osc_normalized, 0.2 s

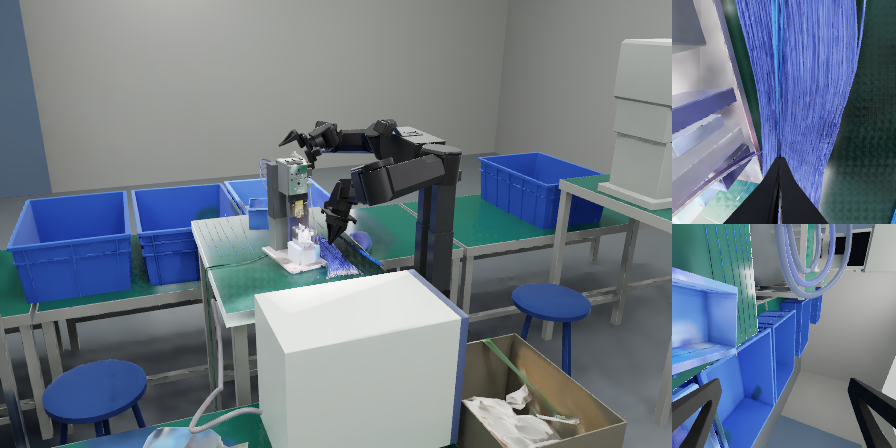R 364 -239 240, 93 1 -37, 37 0 93, 99. L 326 120 51, 33 0 -94, -94 -4 -33, 0. Camera 891 1754 739, -32 -88 -34, -94 34 0

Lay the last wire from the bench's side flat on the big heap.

[0.000, 0.000, 0.000, 0.000, 0.000, 0.000, -0.98, 0.027, -0.025, -0.018, 0.007, -0.011, -0.018, 1.00]
